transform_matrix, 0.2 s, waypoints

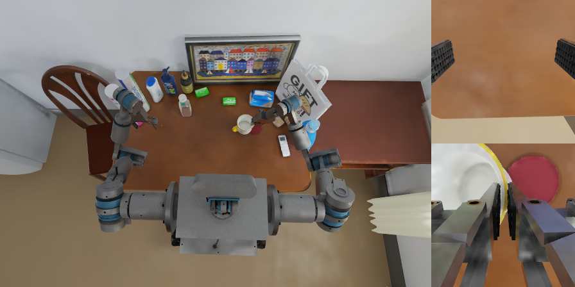R 494 -185 109, 20 20 -96, 0 -98 -21, 6. L 415 395 224, 0 -1 -100, 0 -100 1, 92. Camera -37 13 1406, 30 1 -95, 2 -100 -1
right matrix: 0.980 -0.005 0.198 0.494 -0.046 -0.978 0.203 -0.185 0.192 -0.209 -0.959 0.109; gripper: 0.006
left matrix: 1.000 -0.005 -0.005 0.415 -0.005 -1.000 -0.011 0.395 -0.005 0.011 -1.000 0.224; gripper: 0.092

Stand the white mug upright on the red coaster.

right matrix: 0.977 0.001 0.211 0.493 -0.046 -0.975 0.217 -0.183 0.206 -0.221 -0.953 0.110; gripper: 0.000
